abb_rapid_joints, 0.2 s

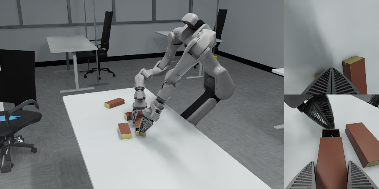R joints -47 -31 -35 -117 -1 -46 43, 403 74 24, 22 68 -70, 95 -32 -1, 84. L joints -56 56 155 -133 155 -43 -8, 451 207 34, 47 -15 -87, 83 -27 50, 0. Camera 983 1685 861, -32 -88 -34, -94 35 0
T_ROB_R: MoveAbsJ [-47.4,-31.4,-35.1,-117.2,-1.4,-45.7,42.8], vmax, fine, tool0;
T_ROB_R: g_MoveTo 84.1;
T_ROB_L: MoveAbsJ [-55.8,55.6,155.3,-132.9,155.2,-43.0,-7.9], vmax, fine, tool0;
T_ROB_L: g_MoveTo 0.0;

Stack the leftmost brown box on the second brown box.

T_ROB_R: g_MoveTo 55.2;
T_ROB_L: MoveAbsJ [-50.1,52.5,149.1,-135.9,150.9,-49.6,-11.2], vmax, fine, tool0;
